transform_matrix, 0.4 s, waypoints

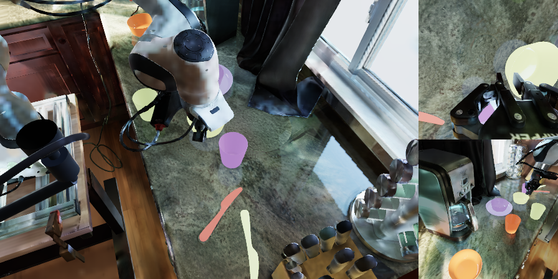R 484 -198 60, 9 21 -97, 48 85 22, 26. Camera 337 -672 679, 20 57 -80, 94 -34 -1
matrix: -0.873 0.480 0.091 0.484 0.488 0.848 0.206 -0.198 0.021 0.224 -0.974 0.060; gripper: 0.026

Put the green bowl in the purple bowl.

matrix: -0.875 0.469 0.115 0.486 0.483 0.848 0.219 -0.191 0.005 0.248 -0.969 0.051
